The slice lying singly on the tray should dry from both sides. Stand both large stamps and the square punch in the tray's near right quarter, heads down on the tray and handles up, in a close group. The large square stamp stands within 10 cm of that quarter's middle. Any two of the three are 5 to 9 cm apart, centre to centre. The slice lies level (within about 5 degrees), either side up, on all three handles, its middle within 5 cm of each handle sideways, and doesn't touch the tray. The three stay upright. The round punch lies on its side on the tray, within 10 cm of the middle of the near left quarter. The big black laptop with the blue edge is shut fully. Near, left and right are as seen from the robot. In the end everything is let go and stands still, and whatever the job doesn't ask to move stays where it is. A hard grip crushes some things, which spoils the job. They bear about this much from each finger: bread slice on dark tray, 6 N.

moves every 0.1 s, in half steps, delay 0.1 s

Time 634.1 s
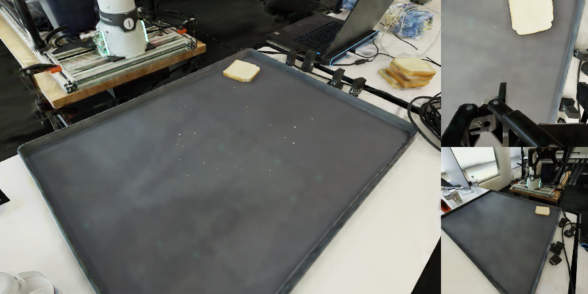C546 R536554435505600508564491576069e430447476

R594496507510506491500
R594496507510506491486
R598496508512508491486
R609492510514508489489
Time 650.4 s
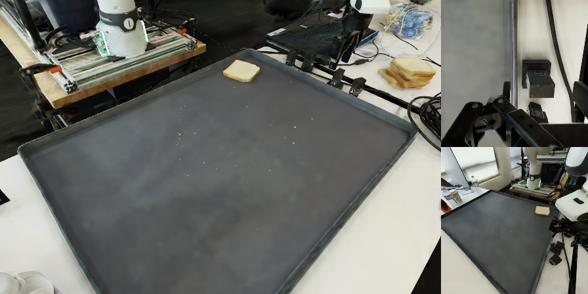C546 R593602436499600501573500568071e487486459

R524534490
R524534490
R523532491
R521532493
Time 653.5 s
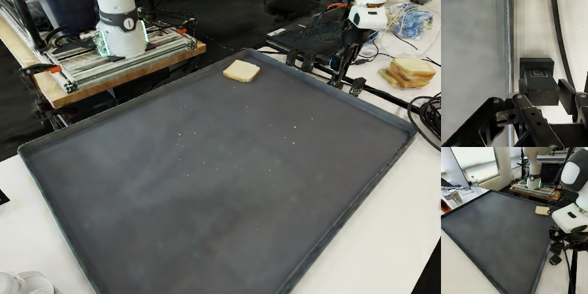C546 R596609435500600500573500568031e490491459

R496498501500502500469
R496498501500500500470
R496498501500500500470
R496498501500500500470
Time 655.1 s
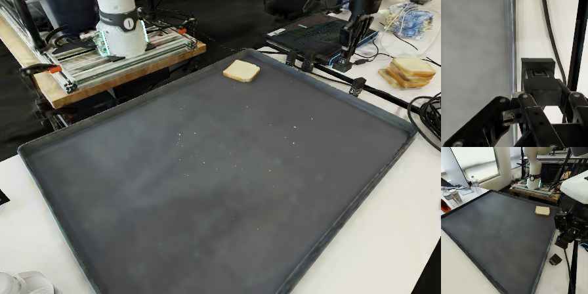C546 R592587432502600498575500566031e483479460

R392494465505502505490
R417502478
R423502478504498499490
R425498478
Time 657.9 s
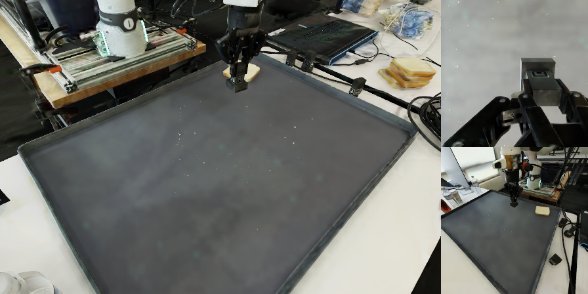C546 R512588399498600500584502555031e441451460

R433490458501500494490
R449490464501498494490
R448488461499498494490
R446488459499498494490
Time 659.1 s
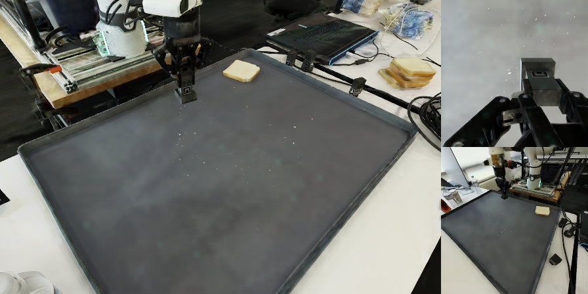C546 R479588386499600502586500550031e429448461

R431490448
R446490453497498497490
R441488450
R437488449495498497490
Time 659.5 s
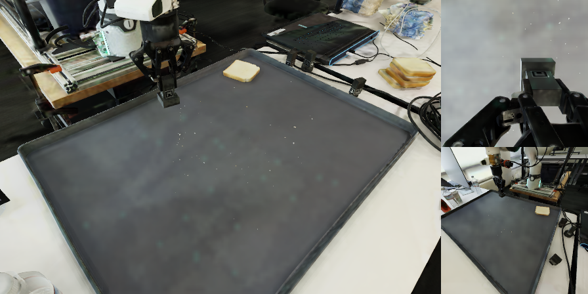C546 R469588382499600502587500549031e427448461

R426488443495498497490
R441488450495498497490
R437488449
R434490445495498497490
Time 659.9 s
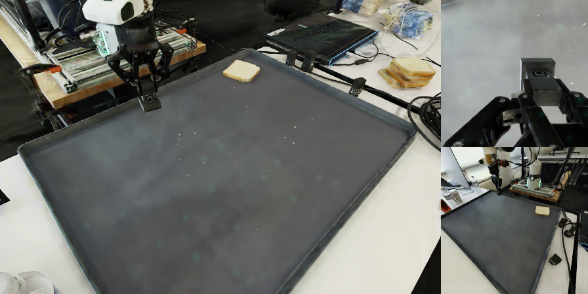C546 R459588377499600502588500547031e425448461

R423490442
R439490446
R443510447495498497490
R449528446
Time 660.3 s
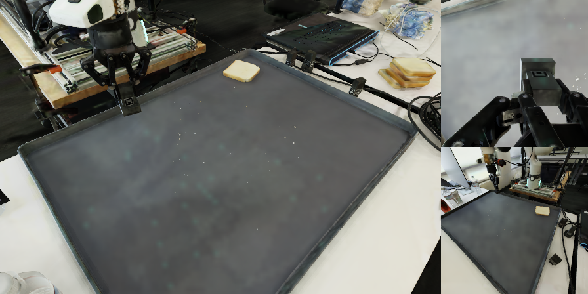C546 R448588373500600502589499546031e423448459

R456536449
R467556454
R481564459
R489562461
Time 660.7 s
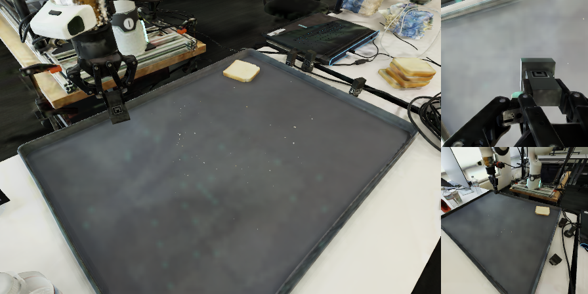C546 R443594371501600501589498545031e426449455

R494558464
R498550466
R502540465
R502534463
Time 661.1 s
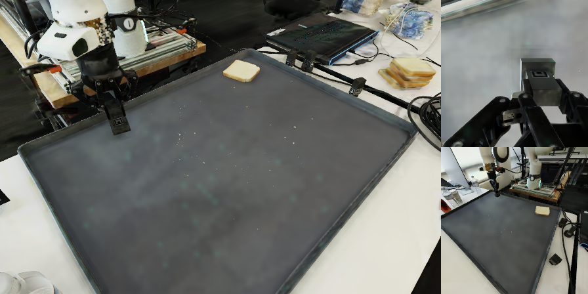C546 R442601371500600502589499545031e430452450

R502528463
R501524461
R501520461
R503520460
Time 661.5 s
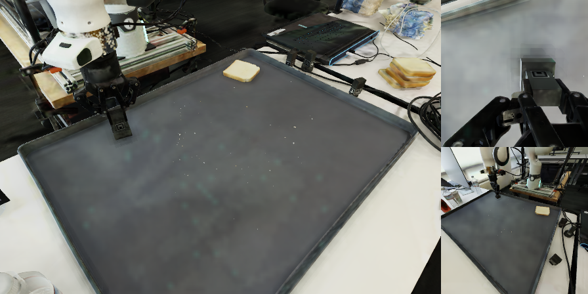C546 R442605371500600502589499545031e432453447

R503520460
R503518460
R503514460
R503510460
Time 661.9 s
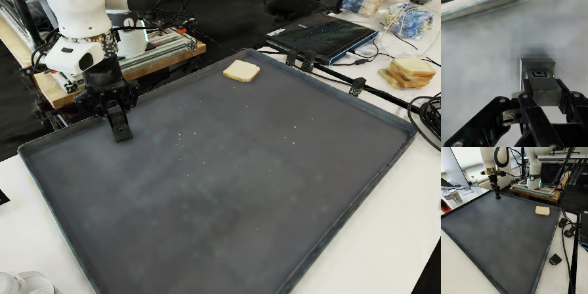C546 R441607372500600502589499545031e433454445

R503506460
R503504460
R502504465
R502504475
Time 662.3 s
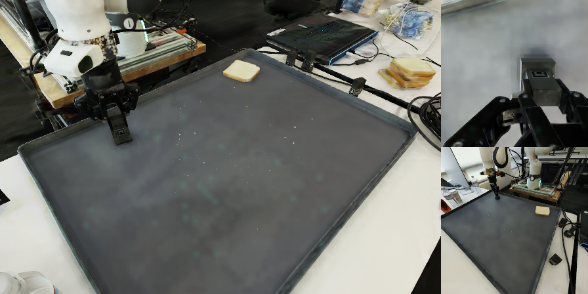C546 R442607368501600500589499546031e434455443

R501504487
R502502498
hold
R501498504
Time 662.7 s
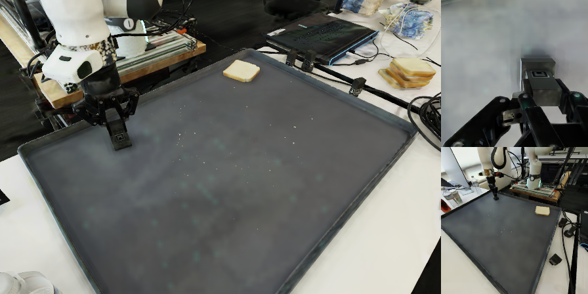C546 R442608366500600500588500547031e435456442

R501496504
R501496504
R501496504
R501496504
R501496504
R501496504
R501496504
R501496504500502500517
R501496504500502500517
R501496504500502500517
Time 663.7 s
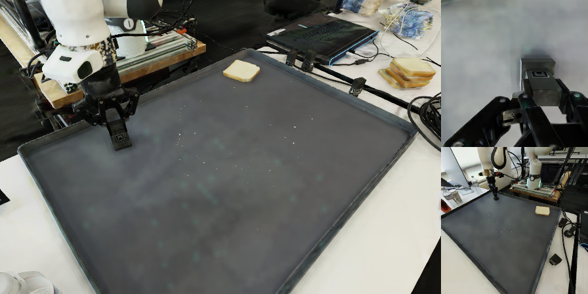C546 R442608366500600500588500547037e435456442

R499498504500502500510
R499500504
R499500504
hold
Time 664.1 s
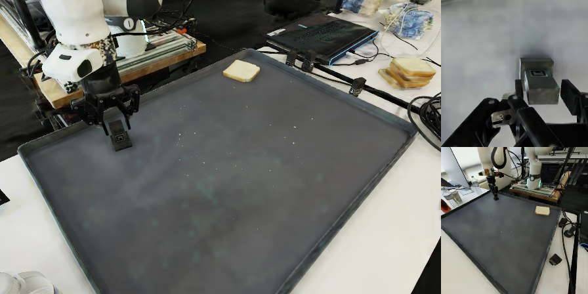C546 R442608366501600500588499547048e435456442

hold
hold
hold
hold
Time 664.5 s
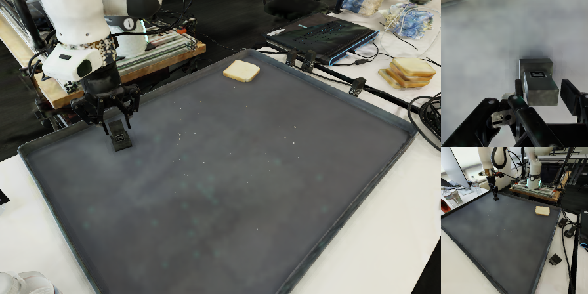C546 R442608367501600500589499546048e435455443

hold
R500472500
R500442500
R520406516
R541382536
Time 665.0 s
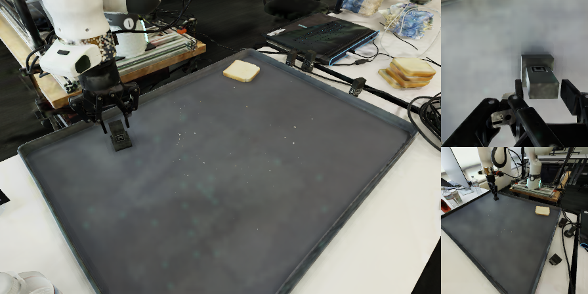C546 R442603365500600498589501546048e432453447

R562404556
R573434570503498497500
R575466575
R555488559504496501500
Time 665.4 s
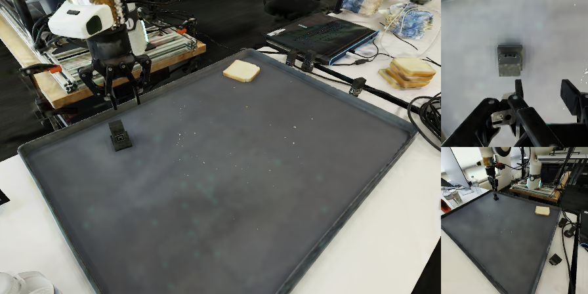C546 R453590372502600498589499546048e426449457

R554496556505496503500
R555498553505496503500
R564498557503496503500
R554496547
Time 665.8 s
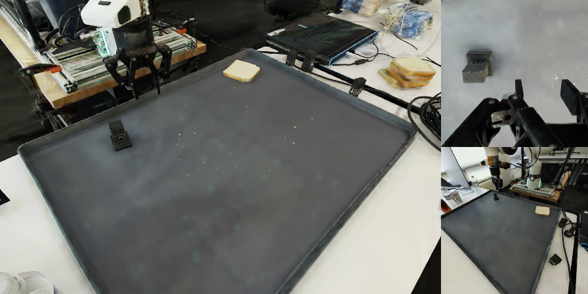C546 R463590380502600499588499548048e425448461

R556496547
R558496548
R565496553
R553496543
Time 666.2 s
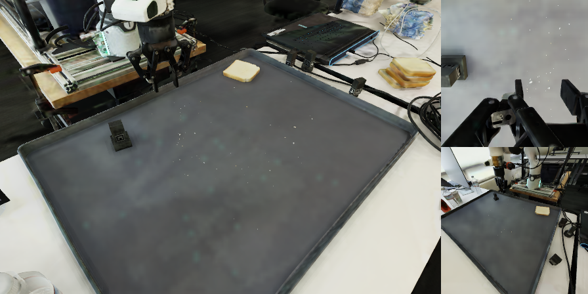C546 R473590388502600499588499548048e426447463

R555496545501496504500
R558496546
R567496552
R555498543
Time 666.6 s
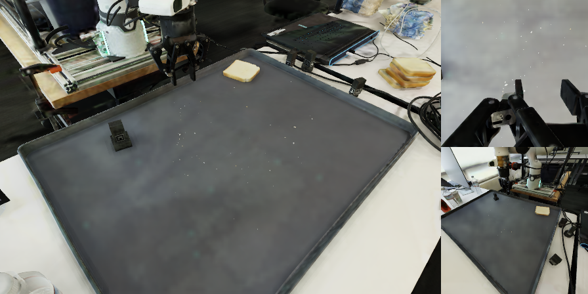C546 R483590395502600499587499549048e427447465

R555498545501498504505
R557498544501498504505
R566498549
R556498539501496504500
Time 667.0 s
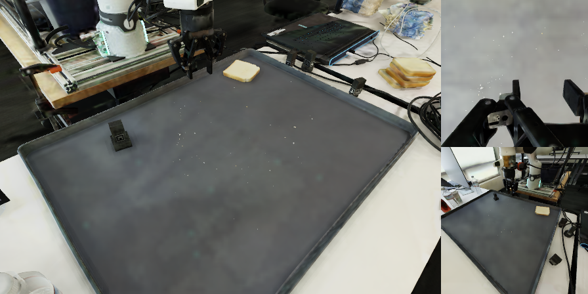C546 R492590402502600499587499550053e429447466

R560498540
R566498538
R575500542
R565502534
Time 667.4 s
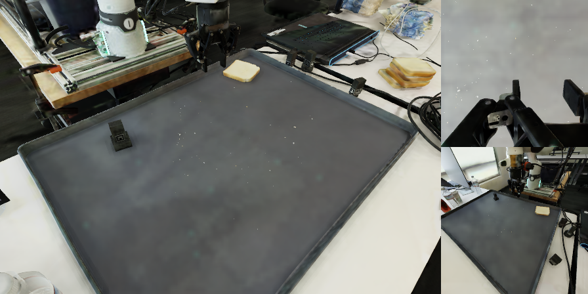C546 R501589410503600499586498551053e431447467

R568506536503498505500
R570508537503496505500
R580508543504496507500
R568510536504498507500
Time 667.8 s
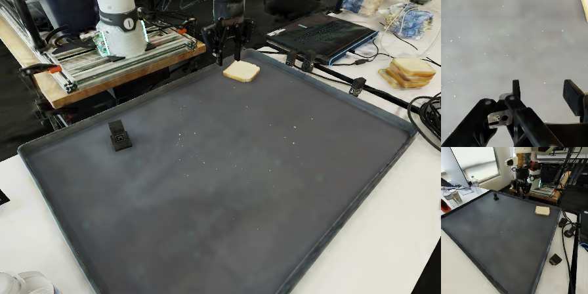C546 R510588417503600498585498552053e433448467

R570510539504498507500
R573512541504498507500
R580510545504498507500
R568510536504498507500
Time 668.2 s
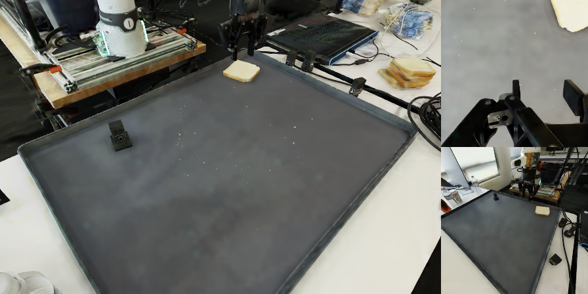C546 R520588424504600498585498553053e438448467

R570512537504498507500
R572512539504498507500
R580512547504498507500
R568512538502498508500
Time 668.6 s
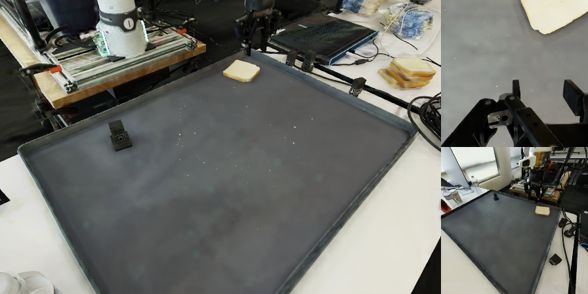C546 R530588430504600499585497553053e442450467

R570514539502496508500
R575514540502496510500
R582514547502496510500
R570514539502498508500
